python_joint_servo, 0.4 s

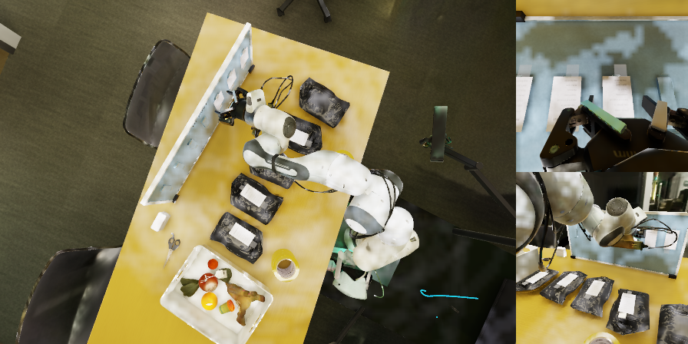R joints -39 29 29 -97 22 180 -39, 820 -218 226, 84 -3 -54, 5 100 1, 88. Camera 529 31 1432, 3 -6 -100, -89 -46 0
arm.servo_j([-0.674, 0.507, 0.515, -1.697, 0.389, 3.146, -0.687])
arm.gripper.move(0.088)

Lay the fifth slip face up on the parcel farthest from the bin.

arm.servo_j([-0.650, 0.516, 0.491, -1.679, 0.384, 3.145, -0.685])
